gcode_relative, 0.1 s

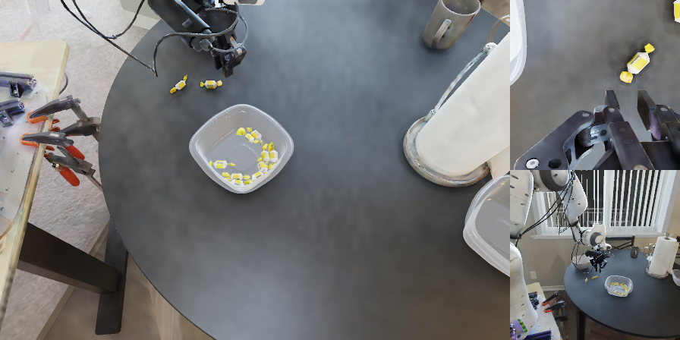R 533 150 59, 0 -2 -100, -56 82 -2, 25. Camera 560 -374 587, 4 46 -89, 100 -7 1

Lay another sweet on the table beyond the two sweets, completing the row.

G91 G1 X0.0 Y-10.7 Z7.7 A-0.5 B-0.1 C-2.1 S24.5
